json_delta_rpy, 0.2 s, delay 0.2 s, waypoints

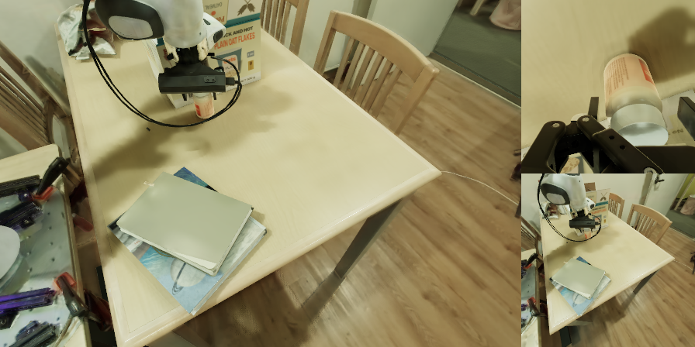R 529 199 59, 11 30 -95, -91 42 3, 76. Camera 358 -422 508, 31 54 -78, 87 -50 0

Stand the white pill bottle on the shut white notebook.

{"arm": {"position": {"x": 5.3, "y": -1.2, "z": -2.4}, "rotation": {"roll": 0.5, "pitch": -1.6, "yaw": 0.1}}}
